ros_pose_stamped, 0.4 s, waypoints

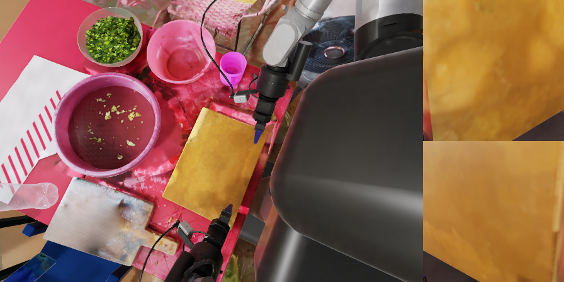R 120 -194 67, -8 62 -78, -5 -79 -62, 97. L 116 107 66, -7 -60 -80, 7 -80 60, 97. Camera 192 45 841, 8 -19 -98, -92 -40 0
right_pose: {position: {x: 0.1202, y: -0.1936, z: 0.0673}, orientation: {x: -0.944, y: 0.008, z: 0.047, w: 0.326}}
right_gripper: {position: 0.0974}
left_pose: {position: {x: 0.1156, y: 0.1068, z: 0.0664}, orientation: {x: 0.947, y: 0.022, z: -0.044, w: 0.317}}
left_gripper: {position: 0.0974}

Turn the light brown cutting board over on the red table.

right_pose: {position: {x: 0.1195, y: -0.1910, z: 0.0616}, orientation: {x: -0.943, y: 0.005, z: 0.042, w: 0.331}}
right_gripper: {position: 0.0950}
left_pose: {position: {x: 0.1143, y: 0.1012, z: 0.0627}, orientation: {x: 0.943, y: 0.020, z: -0.039, w: 0.329}}
left_gripper: {position: 0.0950}
